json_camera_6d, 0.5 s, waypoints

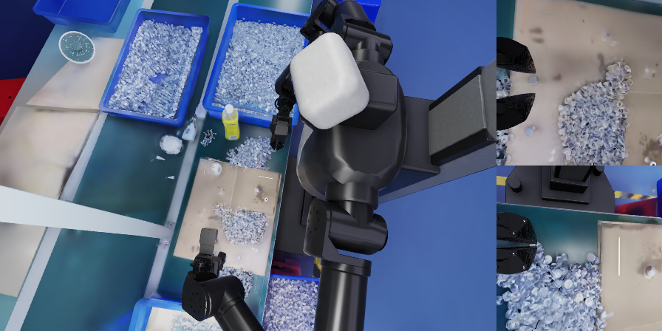R 122 -77 1116, -7 62 78, -98 -18 6, 2. L -120 322 930, 6 4 100, 99 13 -6, 28. Camera 1047, 0 -30 -95
{"right": {"position": [0.122, -0.077, 1.116], "rotation": [-0.174, 0.767, -0.618, -0.983, -0.177, 0.056], "gripper": 0.002}, "left": {"position": [-0.120, 0.322, 0.930], "rotation": [0.136, -0.990, 0.035, 0.989, 0.134, -0.062], "gripper": 0.028}}

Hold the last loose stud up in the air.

{"right": {"position": [0.129, -0.079, 1.112], "rotation": [-0.179, 0.771, -0.612, -0.981, -0.185, 0.053], "gripper": 0.000}, "left": {"position": [-0.118, 0.311, 0.912], "rotation": [0.035, -0.998, -0.046, 0.991, 0.041, -0.130], "gripper": 0.028}}
